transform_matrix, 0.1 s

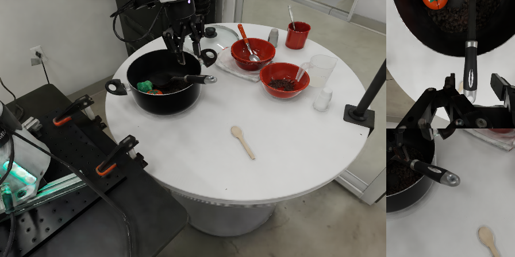R 494 -14 197, -2 -20 -98, 100 0 -2, 56. Camera 61 -480 617, 45 49 -75, 70 -71 -4
matrix: -0.008 1.000 -0.019 0.494 0.980 0.004 -0.198 -0.014 -0.198 -0.020 -0.980 0.197; gripper: 0.056

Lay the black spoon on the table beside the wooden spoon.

matrix: -0.018 1.000 0.009 0.500 0.927 0.020 -0.374 -0.026 -0.374 0.001 -0.927 0.159
